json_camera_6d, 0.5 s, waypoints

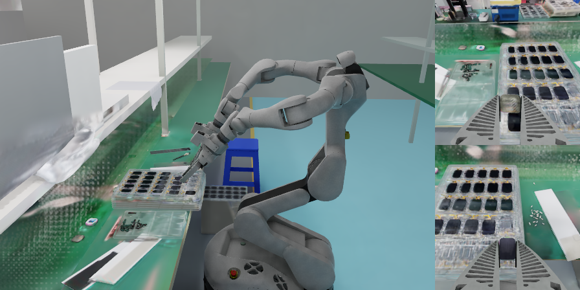R -121 100 1847, -50 80 32, 5 -34 94, 33. L -140 137 1639, -66 68 32, 10 -34 93, 41. Base. Camera 833, 0 -94 -34
{"right": {"position": [-0.121, 0.100, 1.847], "rotation": [-0.863, -0.489, -0.130, 0.053, -0.342, 0.938], "gripper": 0.033}, "left": {"position": [-0.140, 0.137, 1.639], "rotation": [-0.745, -0.648, -0.158, 0.102, -0.345, 0.933], "gripper": 0.041}, "base": [0.000, 0.000, 0.000]}

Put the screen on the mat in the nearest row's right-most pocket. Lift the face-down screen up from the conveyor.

{"right": {"position": [-0.121, 0.100, 1.847], "rotation": [-0.869, -0.477, -0.130, 0.051, -0.348, 0.936], "gripper": 0.026}, "left": {"position": [-0.140, 0.138, 1.640], "rotation": [-0.748, -0.647, -0.147, 0.113, -0.343, 0.933], "gripper": 0.034}, "base": [-0.010, 0.002, 0.000]}
